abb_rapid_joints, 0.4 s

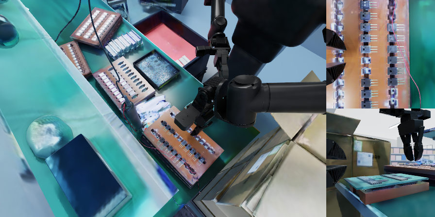R joints 40 -34 30 -131 -88 5 14, 229 20 76, 66 75 0, 0 0 -100, 9. L joints 78 152 70 -81 163 34 64, 538 102 92, 22 2 -98, 1 -100 -2, 21. Camera 780 220 757, -30 -35 -89, -75 66 -1
T_ROB_R: MoveAbsJ [39.6,-33.6,29.9,-131.5,-88.2,5.5,13.7], vmax, fine, tool0;
T_ROB_R: g_MoveTo 9.3;
T_ROB_L: MoveAbsJ [78.2,151.7,70.3,-80.5,162.7,33.5,64.5], vmax, fine, tool0;
T_ROB_L: g_MoveTo 21.5;

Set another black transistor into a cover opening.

T_ROB_R: g_MoveTo 10.4;
T_ROB_L: MoveAbsJ [78.9,155.6,70.0,-69.4,162.1,39.7,61.7], vmax, fine, tool0;
T_ROB_L: g_MoveTo 21.7;
